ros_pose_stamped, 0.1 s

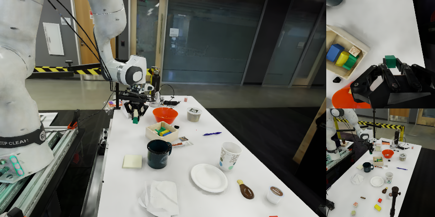R 371 311 95, 0 1 -100, -95 32 1, 29. Camera 355 -509 531, 18 90 -40, 98 -16 9
pose: {position: {x: 0.3712, y: 0.3111, z: 0.0949}, orientation: {x: 0.583, y: -0.812, z: -0.003, w: 0.000}}
gripper: {position: 0.0286}

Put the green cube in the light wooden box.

pose: {position: {x: 0.3686, y: 0.3078, z: 0.1004}, orientation: {x: 0.585, y: -0.811, z: -0.002, w: 0.002}}
gripper: {position: 0.0000}
